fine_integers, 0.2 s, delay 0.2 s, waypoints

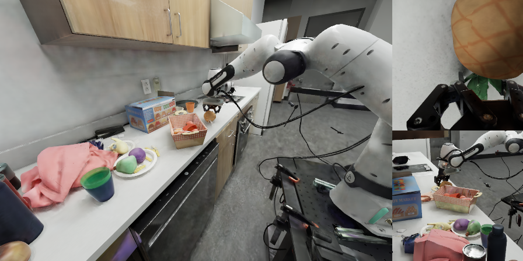R 661 -483 21, 13 -19 -97, 97 23 8, 50. Camera 375 467 399, 36 -81 -46, -92 -39 -4
66137,-48319,2145,18241,22743,-1056,5025

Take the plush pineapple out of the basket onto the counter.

66270,-48206,2144,18198,22810,-1088,8760
